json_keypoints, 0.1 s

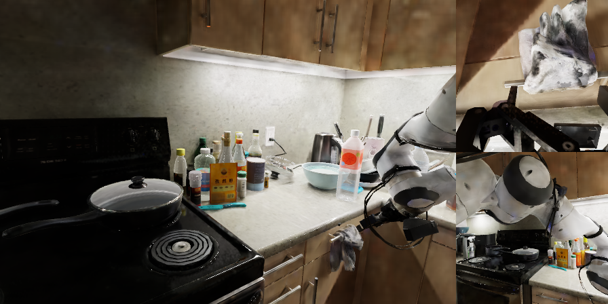R 588 -495 -32, 61 -16 -77, 26 97 0, 88. Camera 275 438 409, 75 -63 -20, -63 -77 3
{"arm": {"points": [513.8, -475.7, 61.0, 573.6, -547.2, -31.7, 601.5, -443.3, -31.4]}}

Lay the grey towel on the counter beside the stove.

{"arm": {"points": [517.3, -480.2, 61.5, 579.9, -552.1, -29.1, 607.6, -448.1, -28.5]}}
